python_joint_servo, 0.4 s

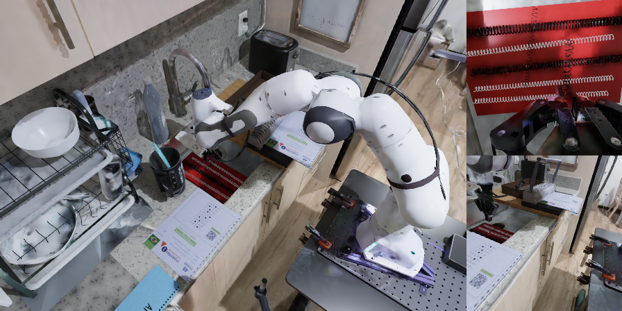R joints 10 47 -5 -86 4 134 98, 711 83 115, 1 2 -100, 100 -9 1, 10. Camera 157 654 1074, 38 -52 -77, -81 -59 0
arm.servo_j([0.180, 0.817, -0.087, -1.507, 0.077, 2.345, 1.709])
arm.gripper.move(0.010)

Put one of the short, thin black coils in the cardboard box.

arm.servo_j([0.198, 0.779, -0.108, -1.554, 0.077, 2.327, 1.717])
arm.gripper.move(0.000)
